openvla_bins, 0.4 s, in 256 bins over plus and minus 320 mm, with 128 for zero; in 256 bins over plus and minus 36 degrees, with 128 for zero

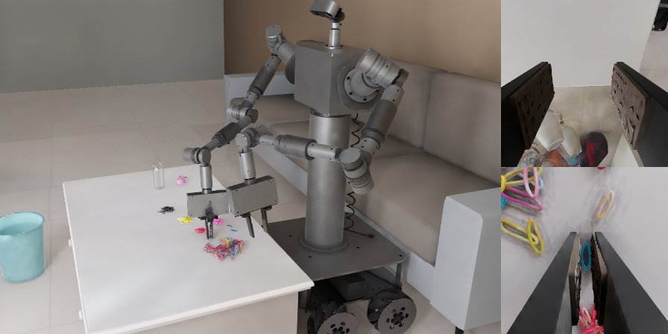R -152 251 1886, 4 98 20, -98 8 -21, 6. L 26 201 1601, 16 95 28, 90 -26 34, 40. Camera 897, 0 -94 -34

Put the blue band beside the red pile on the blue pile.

128 123 126 128 128 129 3 128 128 128 128 128 128 129
